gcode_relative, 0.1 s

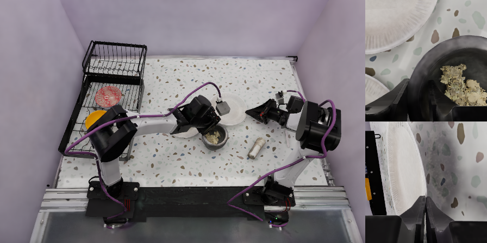R 369 -257 49, 63 68 -38, -10 -41 -91, 3. L 266 -81 82, 36 -68 -64, -88 -47 1, 19. Camera -195 32 942, 49 1 -87, 4 -100 1

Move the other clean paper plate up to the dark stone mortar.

T1 G91 G1 X-0.9 Y0.8 Z-2.2 A0.0 B0.1 C0.1 S0.0
T2 G91 G1 X0.0 Y0.0 Z0.0 A0.0 B0.0 C0.0 S0.0
